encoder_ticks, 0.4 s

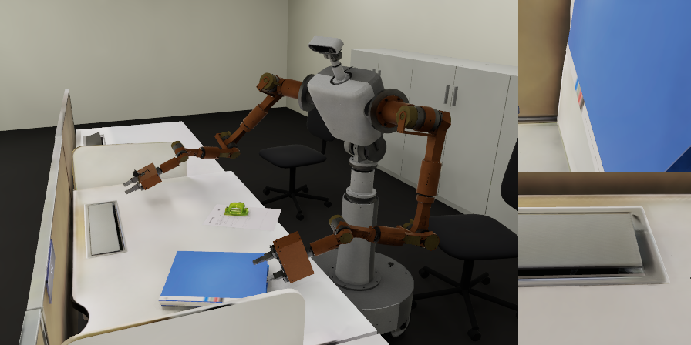R joints 143 -58 -88 -77 0 44 36, 908 -561 83, 88 -24 -40, -26 -96 0, 83. L joints 49 86 -88 -94 -19 35 88, 797 331 76, 84 -42 -36, -41 -4 -91, 79. Base. Camera 1509 1359 858, -53 -78 -34, -83 56 0
3675,1385,1045,1167,2045,2550,2461,83,2608,3023,1043,974,1827,2451,3048,79,0,0,2048

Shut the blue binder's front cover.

3675,1385,1045,1167,2045,2550,2461,84,2609,3013,1045,957,1842,2514,3029,84,0,0,2048
